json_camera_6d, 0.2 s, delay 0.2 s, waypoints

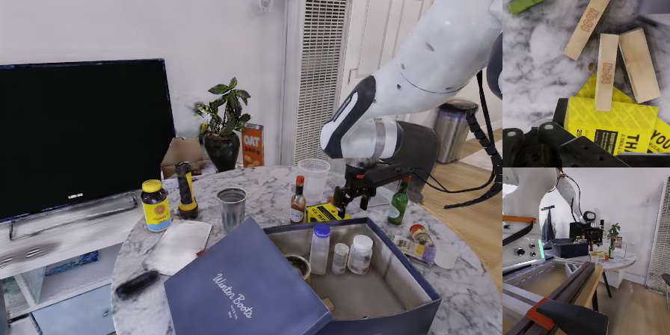R 311 141 853, 2 92 40, -89 20 -41, 88. Camera 577, 0 -90 -43
{"arm": {"position": [0.311, 0.141, 0.853], "rotation": [0.454, 0.349, -0.820, -0.891, 0.198, -0.409], "gripper": 0.088}}

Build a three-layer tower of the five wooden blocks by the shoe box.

{"arm": {"position": [0.320, 0.170, 0.864], "rotation": [0.407, 0.317, -0.857, -0.913, 0.176, -0.368], "gripper": 0.088}}
